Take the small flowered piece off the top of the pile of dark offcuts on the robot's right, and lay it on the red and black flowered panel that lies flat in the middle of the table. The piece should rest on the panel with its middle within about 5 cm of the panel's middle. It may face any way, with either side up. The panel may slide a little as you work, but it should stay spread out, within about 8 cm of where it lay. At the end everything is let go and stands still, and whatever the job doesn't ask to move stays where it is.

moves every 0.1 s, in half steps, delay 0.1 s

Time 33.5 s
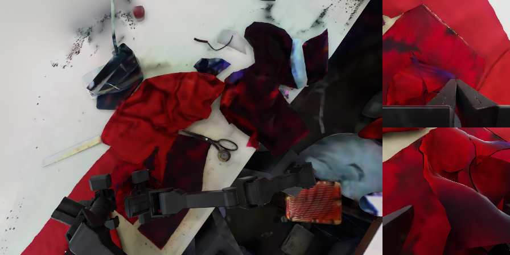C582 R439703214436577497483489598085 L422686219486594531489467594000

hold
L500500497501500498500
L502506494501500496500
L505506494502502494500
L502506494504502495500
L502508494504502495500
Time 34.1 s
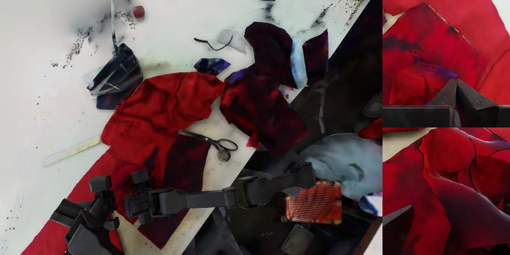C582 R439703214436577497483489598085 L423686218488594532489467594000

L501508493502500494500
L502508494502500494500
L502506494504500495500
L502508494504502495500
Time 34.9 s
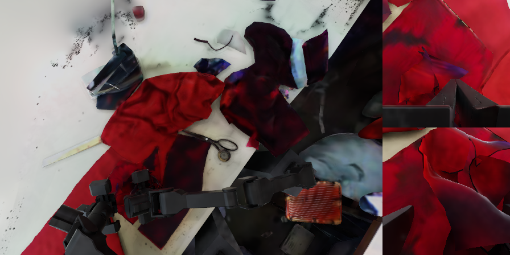C582 R439703214436577497483489598085 L424689216495593535487464593000

L501508496
L501506496504502495500
L502510491502502494500
L501508496
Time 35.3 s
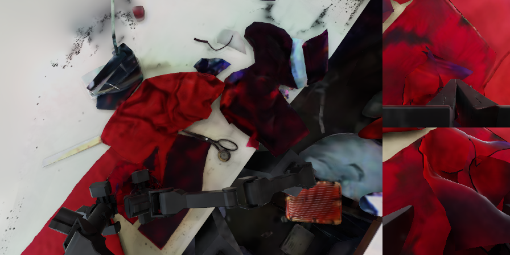C582 R439703214436577497483489598085 L424690215498593537487463592000

L501508496501500496500
L502510494502500494500
L499506494504500495500
L501508496504502495500
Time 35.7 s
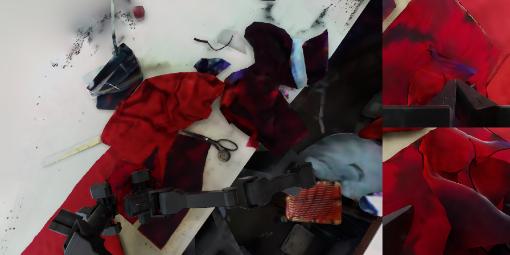C582 R439703214436577497483489598085 L425691214501592538486462591000

L502510497502502494500
L502510494502502494500
L501506496
L500506497
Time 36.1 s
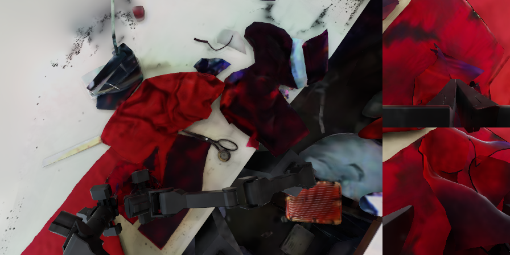C582 R439703214436577497483489598085 L425693213504592540485461591000

L501510498
L498510499
L500508500
L501510498
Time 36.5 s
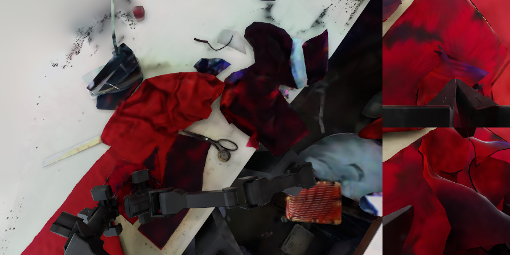C582 R439703214436577497483489598085 L425694212505592540485461591000

L500510500
L498510499
L498510499
L500510500
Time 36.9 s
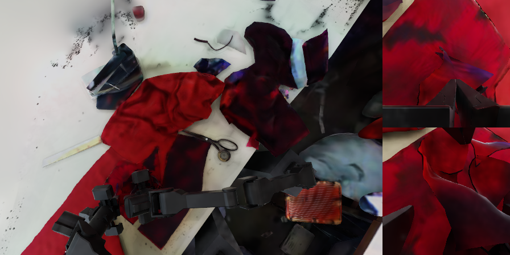C582 R439703214436577497483489598085 L425696212505592540485461591000

L498510499
L498510499
L498510499
L500510500
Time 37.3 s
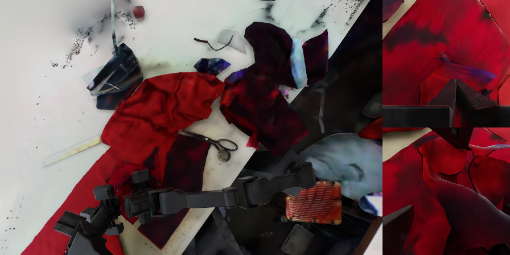C582 R439703214436577497483489598085 L425698212504592540485461591000

L500508500
L498508499
L500508500
L498510499
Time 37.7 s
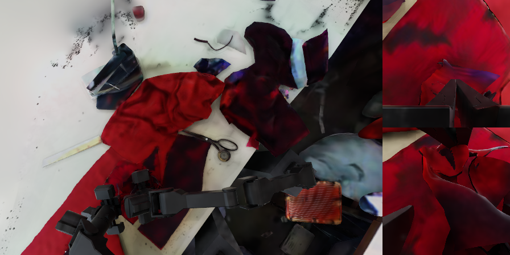C582 R439703214436577497483489598085 L425699212504592540485461591000

L497510500
L497510500
L500512500
L500510500
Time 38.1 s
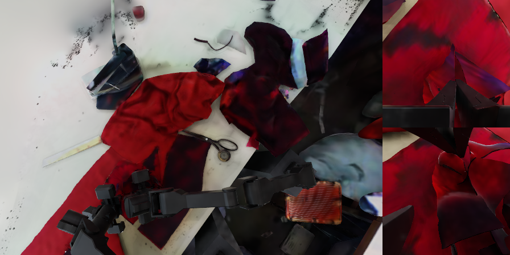C582 R439703214436577497483489598085 L425701212504592540485461591000

L502510501
L500512500
L501512498
L500500500
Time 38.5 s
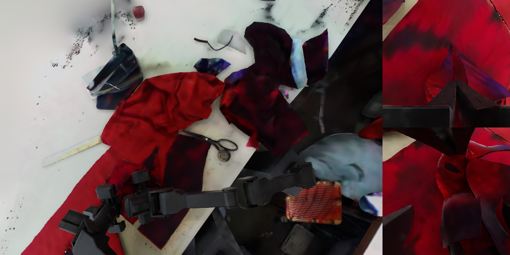C582 R439703214436577497483489598085 L425702212504591541486460591000

L500500500
hold
hold
hold
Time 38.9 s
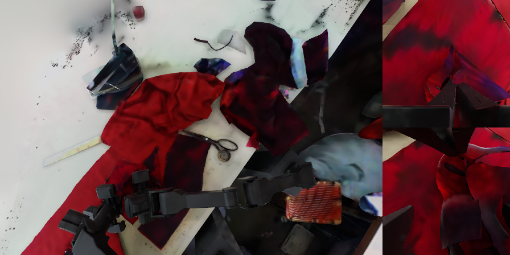C582 R439703214436577497483489598085 L425703212504591540486461591000

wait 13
L501506498
L500512497
R508492499 L501512496
R516482502 L500508497
R519476502 L501506496
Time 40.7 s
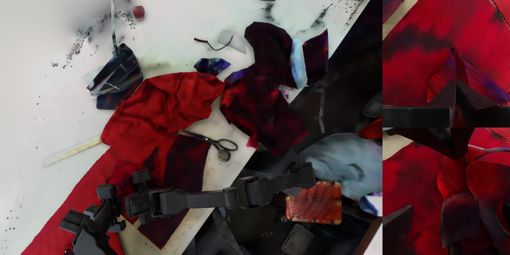C582 R440702214437577497483489598085 L425704212504591541486460590000

R516478500 L501504496
R516478502 L500504497
R515476504
R516472505
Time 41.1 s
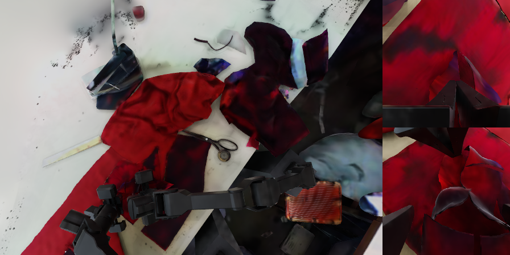C582 R444699214437578497482489598085 L425704212504591541486460590000

R513478503
R513480506
R515476507
R517474508
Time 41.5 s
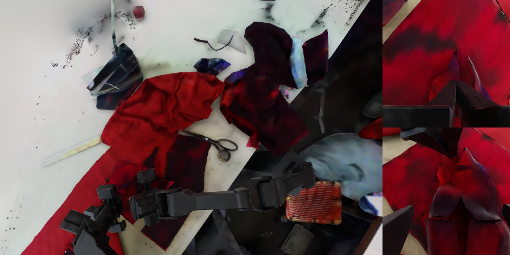C582 R447694215437577497483490598085 L425704212504591541486460590000

R514478508
R514476508
R514476511
R514476511
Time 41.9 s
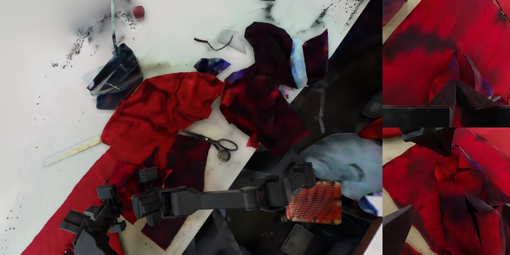C582 R450690217437577497483490598085 L425704212504591541486460590000

R512478507
R511482506
R509482507
R509482507
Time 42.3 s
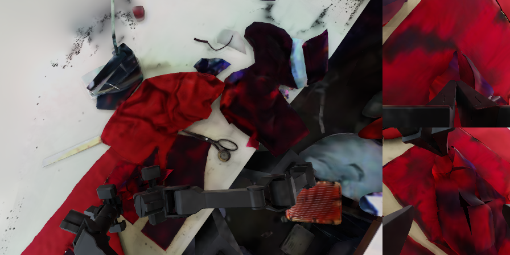C582 R452687218437577497483490598085 L425704212504591541486460590000

R509484507
R508486506
R507486508
R505490507
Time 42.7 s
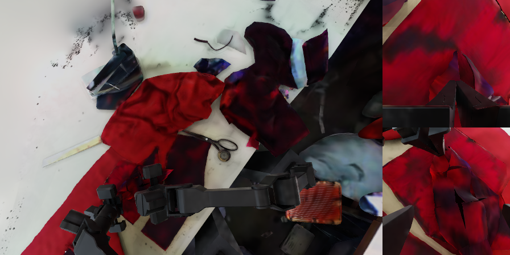C582 R454684220437577497483490598085 L425704212504591541486460590000

R503488505
R503488502
R503488505
R505488507
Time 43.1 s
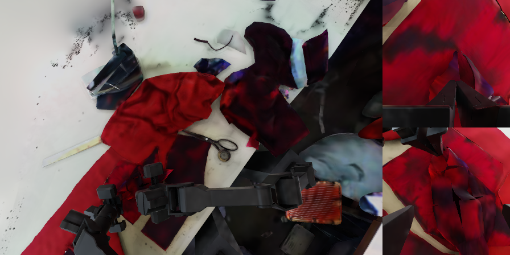C582 R455683221437577497483490598085 L425704212504591541486460590000

R505490504
R505490504
R503490505
R502488507
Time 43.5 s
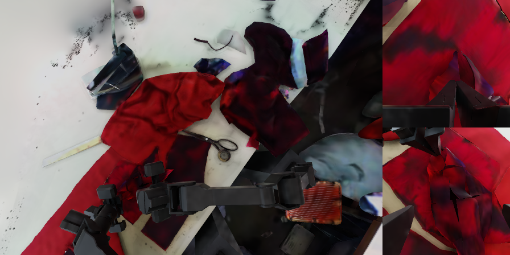C582 R455681222437577497483490598085 L425704212504591541486460590000

R503488505
R503488505
R506492505
R503492502
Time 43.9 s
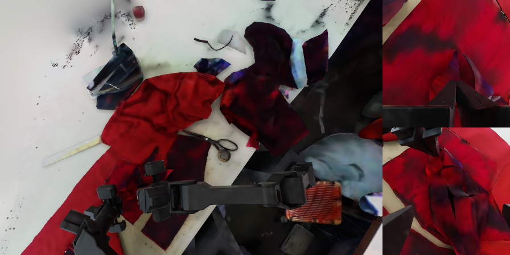C582 R456680223437577497483490598085 L425704212504591541486460590000

R502494501
R500496500
R500496500
hold
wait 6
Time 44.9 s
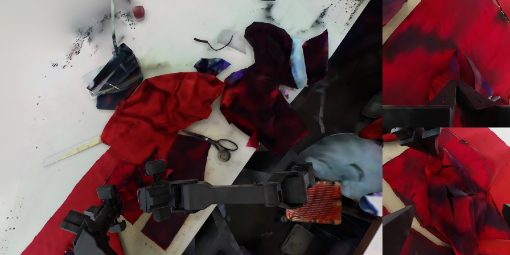C582 R457679223436577497483490598085 L425704212504591541486460590000

L501464483
L500428464
L500408459501506508540
L499408463502512517540
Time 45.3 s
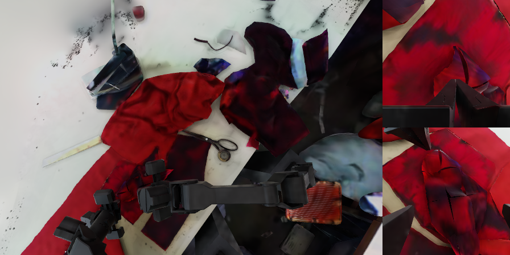C582 R457679223436577497483490598085 L425696207505592540486461591004

L499412466501516524540
L501414467499520527540
L501414467499520527538
L501414467499522527527
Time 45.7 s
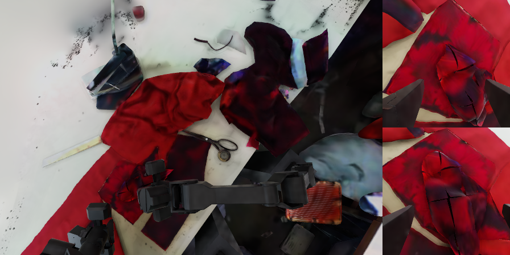C582 R457679223436577497483490598085 L425680200496591541503459591069

L501412470500522528506
L499412469500522528500
L501446480499512517500
L499478494499504507500
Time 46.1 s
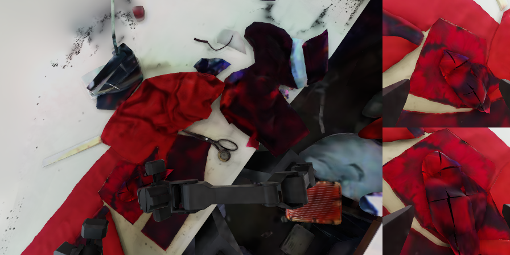C582 R457679223436577497483490598085 L425664194486589542523461589086

L502498504
hold
hold
hold
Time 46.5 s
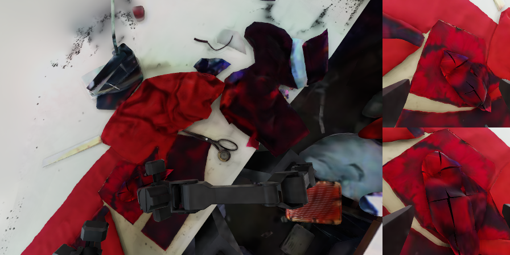C582 R457679223436577497483490598085 L425663194485589542524462589086

L500496500
hold
hold
hold
hold
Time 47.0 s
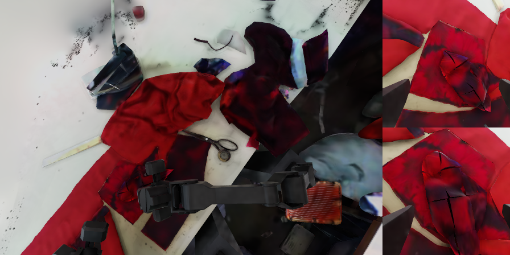C582 R457679223436577497483490598085 L425662194485589542524462589086

hold
hold
hold
hold
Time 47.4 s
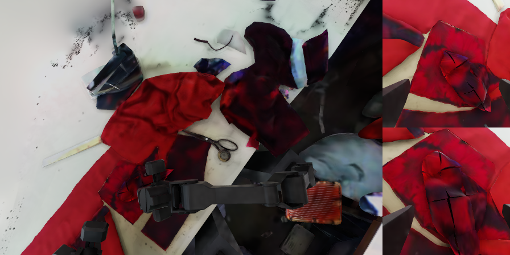C582 R457679223436577497483490598085 L425662194485589542524462589086

hold
hold
hold
hold
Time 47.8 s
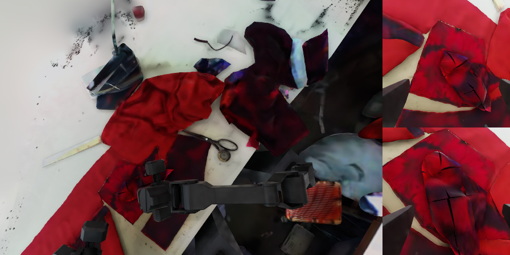C582 R457679223436577497483490598085 L425662194485589542524462589086

hold
hold
hold
hold
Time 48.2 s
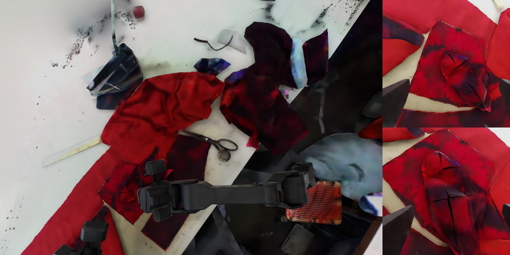C582 R457679223436577497483490598085 L425662194485589542524462589086

done
